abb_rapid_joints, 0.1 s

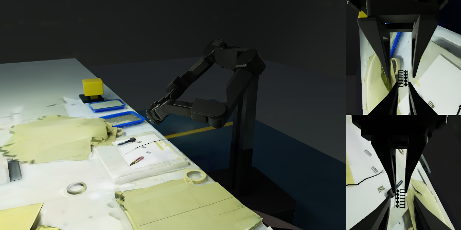R joints -35 32 64 -92 6 -3 13, 500 -39 157, 76 62 -20, 51 -37 78, 34. L joints 50 -22 -56 76 -36 -43 30, 512 -11 158, 15 -85 -51, -50 38 -78, 14. Camera 1006 1677 819, -33 -88 -34, -94 35 0
T_ROB_R: MoveAbsJ [-34.8,31.5,63.9,-92.1,6.1,-3.4,12.8], vmax, fine, tool0;
T_ROB_R: g_MoveTo 34.4;
T_ROB_L: MoveAbsJ [50.1,-22.2,-56.0,75.7,-35.8,-43.3,30.4], vmax, fine, tool0;
T_ROB_L: g_MoveTo 14.5;

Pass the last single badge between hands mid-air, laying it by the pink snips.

T_ROB_R: MoveAbsJ [-33.9,33.9,63.7,-92.3,5.5,-4.0,10.3], vmax, fine, tool0;
T_ROB_R: g_MoveTo 34.6;
T_ROB_L: MoveAbsJ [50.0,-22.7,-55.7,75.9,-35.6,-43.0,30.6], vmax, fine, tool0;
T_ROB_L: g_MoveTo 8.3;
